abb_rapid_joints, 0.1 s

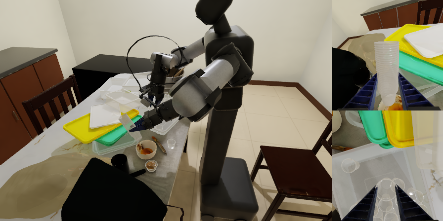R joints -63 -24 50 -103 -51 92 -65, 361 40 105, 21 28 -94, 79 -62 -1, 40. L joints -59 77 -98 -139 -18 96 -20, 401 318 166, 89 28 -36, 21 -95 -22, 43. Camera 151 946 707, 12 -82 -56, -99 -14 0
T_ROB_R: MoveAbsJ [-62.5,-24.3,50.1,-103.5,-50.8,92.1,-65.4], vmax, fine, tool0;
T_ROB_R: g_MoveTo 39.6;
T_ROB_L: MoveAbsJ [-58.6,77.0,-98.3,-139.4,-17.8,95.6,-19.9], vmax, fine, tool0;
T_ROB_L: g_MoveTo 43.5;

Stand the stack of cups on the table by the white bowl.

T_ROB_R: MoveAbsJ [-63.8,-22.4,51.1,-99.8,-50.2,91.3,-65.2], vmax, fine, tool0;
T_ROB_R: g_MoveTo 37.6;
T_ROB_L: MoveAbsJ [-39.7,82.4,-104.9,-131.3,-50.8,94.1,-36.2], vmax, fine, tool0;
T_ROB_L: g_MoveTo 40.7;
